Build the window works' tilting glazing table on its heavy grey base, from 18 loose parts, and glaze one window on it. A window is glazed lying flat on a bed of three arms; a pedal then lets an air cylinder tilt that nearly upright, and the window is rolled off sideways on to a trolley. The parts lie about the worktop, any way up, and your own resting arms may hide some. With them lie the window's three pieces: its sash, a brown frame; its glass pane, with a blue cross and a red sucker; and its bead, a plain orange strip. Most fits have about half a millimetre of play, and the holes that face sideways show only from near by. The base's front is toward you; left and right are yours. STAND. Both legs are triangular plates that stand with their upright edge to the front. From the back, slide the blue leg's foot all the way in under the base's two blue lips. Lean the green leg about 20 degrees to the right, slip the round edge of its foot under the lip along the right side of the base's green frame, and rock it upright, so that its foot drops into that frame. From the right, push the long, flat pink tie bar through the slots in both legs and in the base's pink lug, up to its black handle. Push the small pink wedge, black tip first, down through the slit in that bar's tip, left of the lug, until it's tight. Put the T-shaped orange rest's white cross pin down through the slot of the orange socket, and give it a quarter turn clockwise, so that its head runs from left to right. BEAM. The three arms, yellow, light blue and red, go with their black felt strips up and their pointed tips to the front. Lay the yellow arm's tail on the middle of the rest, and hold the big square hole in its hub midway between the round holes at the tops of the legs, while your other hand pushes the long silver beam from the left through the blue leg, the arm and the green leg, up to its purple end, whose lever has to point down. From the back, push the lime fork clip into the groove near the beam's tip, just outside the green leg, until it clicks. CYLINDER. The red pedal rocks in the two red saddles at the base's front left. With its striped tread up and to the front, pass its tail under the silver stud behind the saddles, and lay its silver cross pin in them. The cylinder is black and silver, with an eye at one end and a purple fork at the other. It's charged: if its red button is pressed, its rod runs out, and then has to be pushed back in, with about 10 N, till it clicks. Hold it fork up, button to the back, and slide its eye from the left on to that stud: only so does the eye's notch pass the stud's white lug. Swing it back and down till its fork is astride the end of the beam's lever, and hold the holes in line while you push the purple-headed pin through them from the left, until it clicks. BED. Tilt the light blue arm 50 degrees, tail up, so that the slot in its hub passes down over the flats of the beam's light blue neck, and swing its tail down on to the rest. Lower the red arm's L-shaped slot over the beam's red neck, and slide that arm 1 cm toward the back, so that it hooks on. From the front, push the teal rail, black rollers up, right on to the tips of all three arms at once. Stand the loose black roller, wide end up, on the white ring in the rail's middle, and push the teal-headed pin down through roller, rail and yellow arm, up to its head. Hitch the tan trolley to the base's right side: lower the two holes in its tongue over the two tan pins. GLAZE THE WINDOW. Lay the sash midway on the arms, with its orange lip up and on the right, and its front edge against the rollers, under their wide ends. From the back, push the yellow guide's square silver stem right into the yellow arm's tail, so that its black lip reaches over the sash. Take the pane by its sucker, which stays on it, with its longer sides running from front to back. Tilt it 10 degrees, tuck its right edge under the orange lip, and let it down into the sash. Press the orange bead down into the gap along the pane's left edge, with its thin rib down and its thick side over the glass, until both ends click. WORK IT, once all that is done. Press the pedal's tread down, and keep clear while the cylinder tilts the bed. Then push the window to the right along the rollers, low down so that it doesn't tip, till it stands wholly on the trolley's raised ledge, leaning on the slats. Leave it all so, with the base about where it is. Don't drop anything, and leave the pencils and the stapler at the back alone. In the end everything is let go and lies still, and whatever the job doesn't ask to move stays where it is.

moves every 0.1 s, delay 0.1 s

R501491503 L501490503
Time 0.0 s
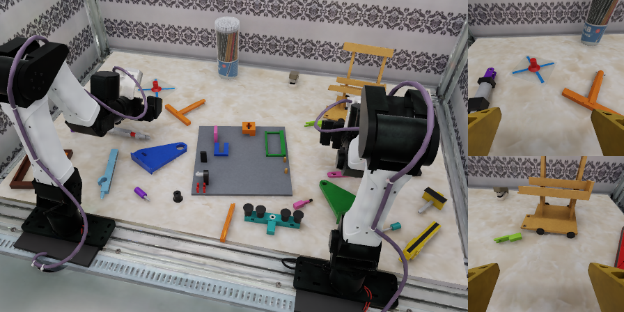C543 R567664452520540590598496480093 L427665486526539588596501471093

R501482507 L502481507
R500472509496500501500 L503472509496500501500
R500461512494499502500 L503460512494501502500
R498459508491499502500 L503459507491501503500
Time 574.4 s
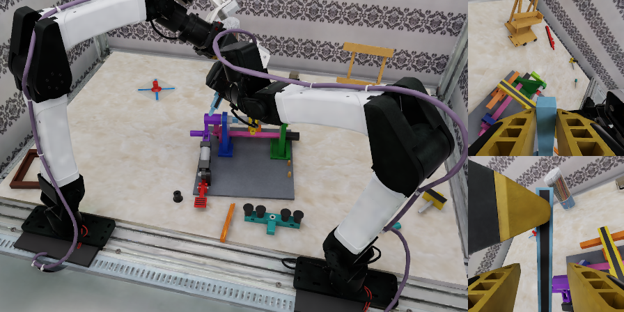C543 R489625450477537590582557498048 L496616457582557498536445425018

R500500500500500500460
R500500500500500500474
R500500500500500500487
R500500500500500500487
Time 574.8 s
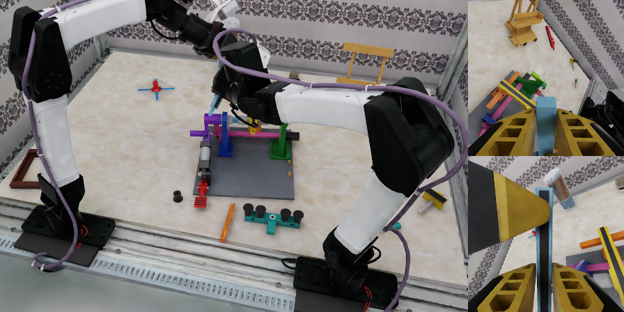C543 R489625450477537590582557498014 L496616458582557498536445425018

R500500500500500500487
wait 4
L499500500500500500514
L499501501500500500512
L499501501500500500510
hold
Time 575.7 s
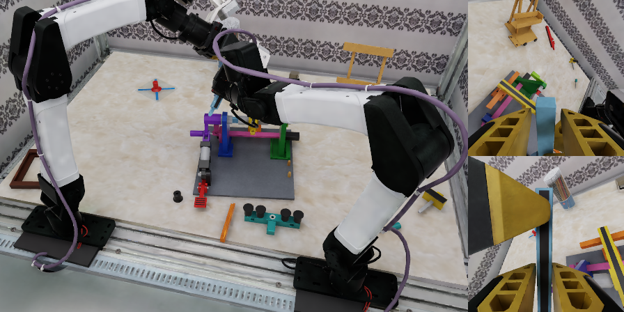C543 R489625450477537590582557498014 L496616458582557498537445425029

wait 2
L492495500
L484489500
L476485498
L469480496499502501500
R501502501500501496490 L474473495502502499500
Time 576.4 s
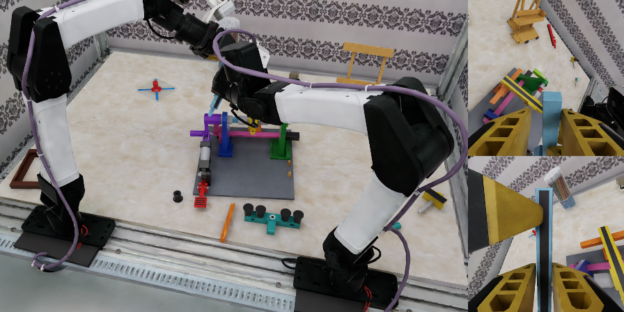C543 R488625450476537590582557499014 L492616458581558497538444427029

R502504502501502493490 L480469498504502499500
R505508505501503485490 L486469494509505497500
R508512507502504479490 L489469491513508496500
R511514508502505474490 L486475490518510496500
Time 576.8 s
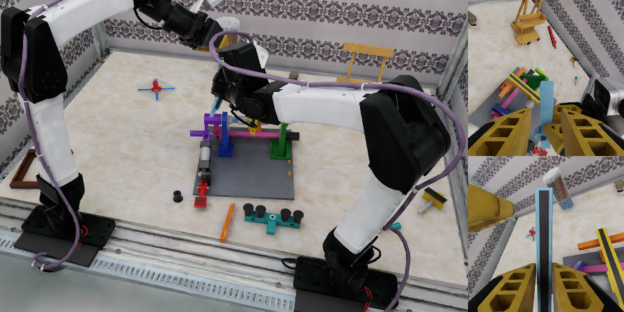C543 R489627451479538590586551498014 L487611459581558499537447424029

R512515507501506471490 L485477490523512496500
R511515505501505472490 L484482490526513496500
R510515504500504472490 L485489491527514496500
R510515501499504475490 L487494493528513496500
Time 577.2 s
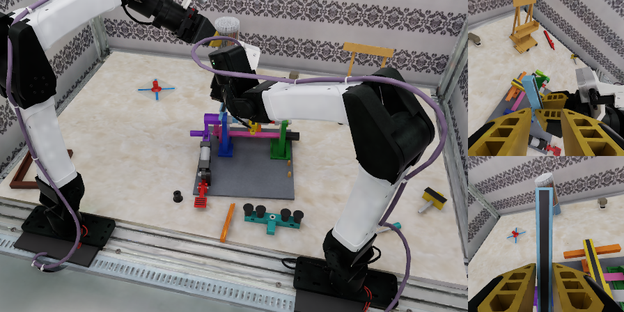C543 R491631455493539592596527496014 L483607455583556502526464411029

R508513501498504478490 L488495495530513495500
R506511499498503481490 L489495495531513495500
R506510498498503483490 L489494496532513495500
R506510497498503485490 L489495497532512495500
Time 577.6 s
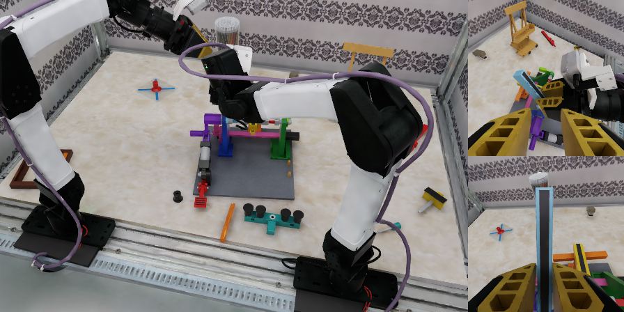C543 R492633456501539592599511494014 L479609452584554505515486402029

R506510497497503487490 L489498496532512496500
R506512497497502490490 L489500496531511496500
R507515496497502492490 L489501496532511496500
R506517496498502493490 L489503496532511496500
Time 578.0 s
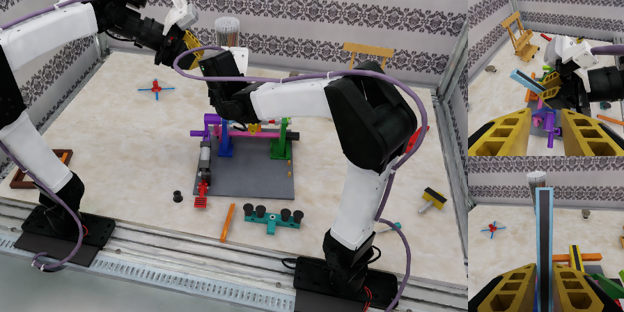C543 R492634457504539592600505494014 L475612450586551509506507400029

R506520496498502494490 L489505496532510497500
R506519495498502495490 L489506496532510497500
R506516495498502496490 L489508496531510497500
R506513495498502496490 L489510496531509498500
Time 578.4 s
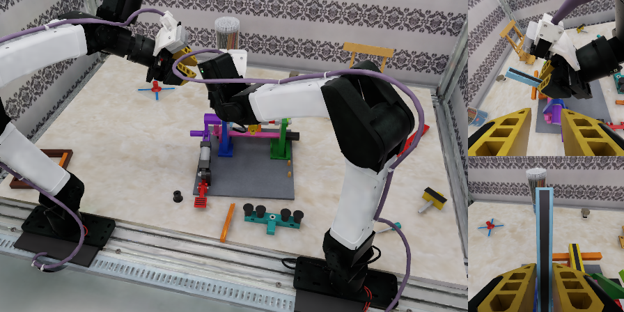C543 R492636457504540591600503494014 L470619446587547513495535406029

R506512495499502496490 L490512495530509498500
R506512495499502496490 L491512495527508498500
R506512495499502497490 L491512496524506498500
R505511496499502497490 L493511497521505498500
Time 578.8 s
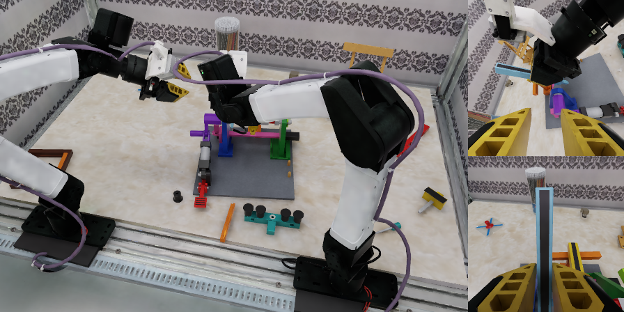C543 R493638457506541591600501493014 L466627443588544517488554417029

R502506497 L494510498519505499500
R500503498 L497502501514503499500
L497501502512502498500
L497502501511502498500
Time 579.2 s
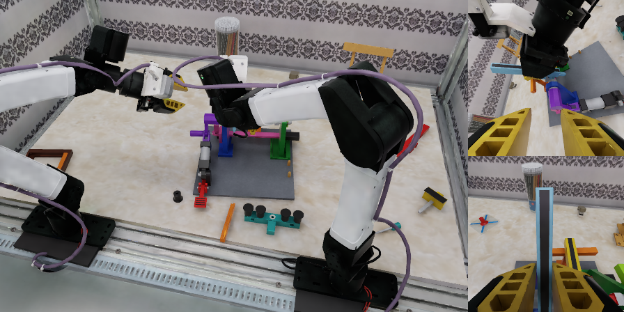C543 R494639456507541591600499492014 L465632441589543518485563424029

L496504501509501499500
L497502501508501499500
L498501502507501499500
L497502502507501499500
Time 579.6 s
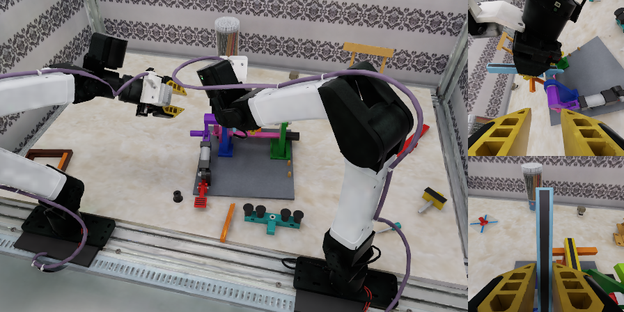C543 R494639456508541591600499492014 L464635440589542519484567427029

L498501502506501499500
L498501502505500499500
L498501501505500498500
L498501501505500498500
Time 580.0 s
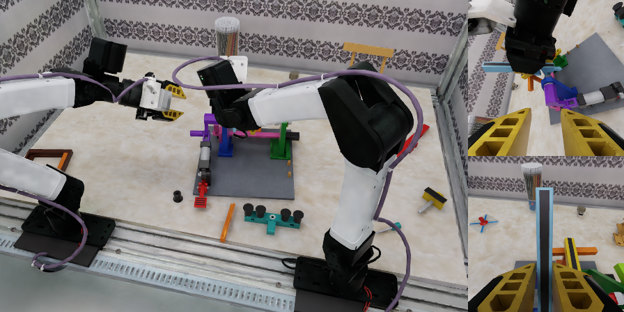C543 R494639456508541591600499492014 L464637440589542519483568429029

L499498502504500499500
L500495503504500499500
L500494504504500499500
L500494504504500499500
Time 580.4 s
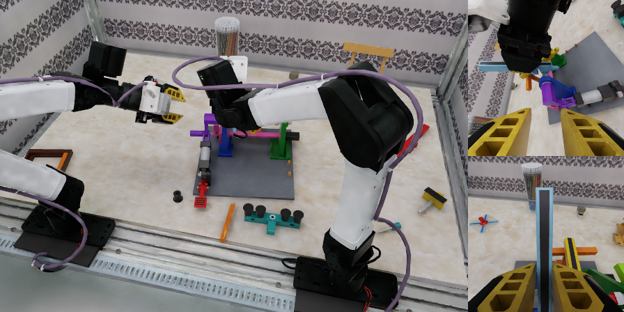C543 R494639456508541591600499492014 L463638440589542519483569429029

L500494504504500499500
L500494503503500499500
L500495503
L500496502
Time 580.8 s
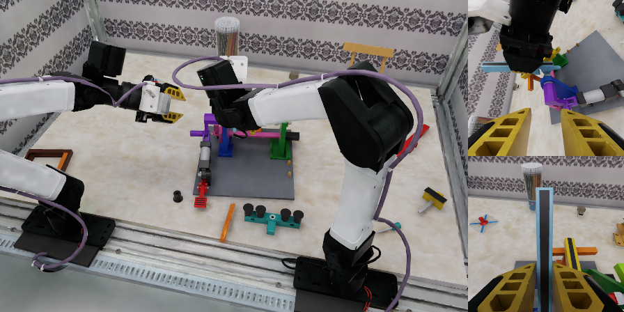C543 R494639456508541591600499492014 L463638440589541520483570431029

L500496501
L500496500
L500497500
L500497500
L501497500
L501498500
L501498500
L501498500
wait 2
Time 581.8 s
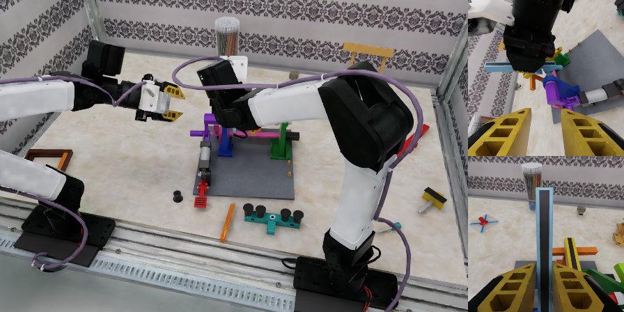C543 R494639456508541591600499492014 L463637441589540521484571432029

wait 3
R501501500500500502490
R501502500500500504490
R501503501500500507490
R500500502501499509490
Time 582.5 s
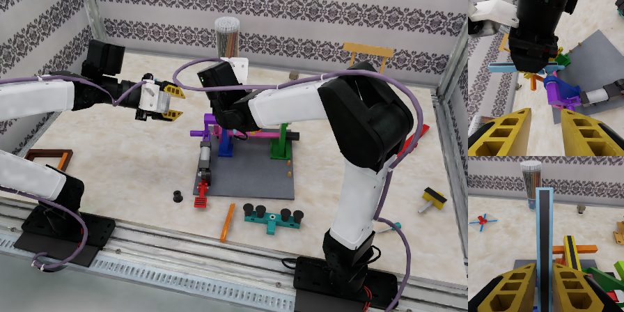C543 R494641455507542591600500492014 L463637441589540521484571432029

R500499502502499508490
R500499502502499507490
R500500501501499505490
R500501501500498504490
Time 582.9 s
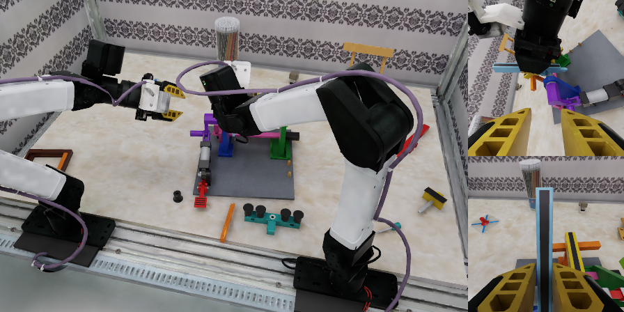C543 R494642455506541591599505491014 L463637441589540521484571432029

R503501500499499502490
R505501500499499501490
R503501499498499499490
R502501499498499498490
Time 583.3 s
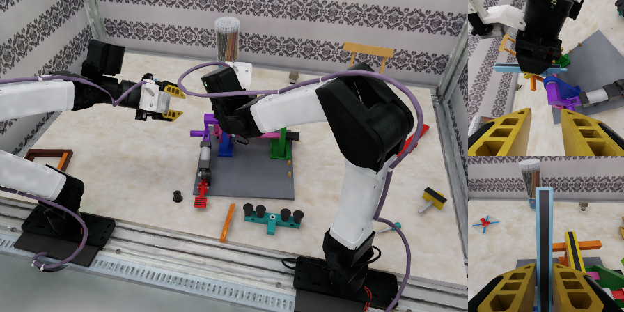C543 R494643455506540591599506491014 L463637441589540521484571432029

R501502499498499497490
R501502499498499496490
R501502499498499495490
R501503500498499494490
R500504500498499494490
R500506500498499493490
R499507500498499493490
R498508500498499494490
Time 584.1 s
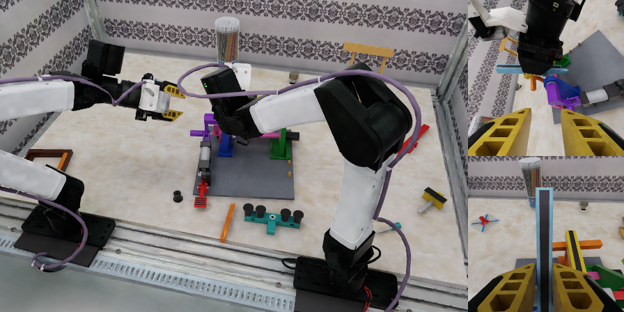C543 R494644455506541591600504492014 L463637441589540521484571432029

R498506500499499495490
R499503500499499495490
R499500499500499496490
R499499499500499497490
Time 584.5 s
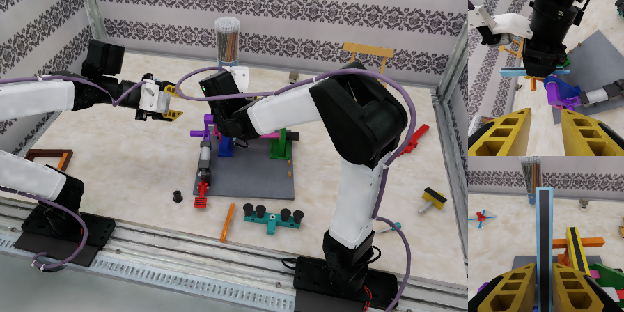C543 R494646456507542591600502492014 L463637441589540521484571432029

R500499499500499497490
R499502499500499497490
R500505499500499497490
R500508499
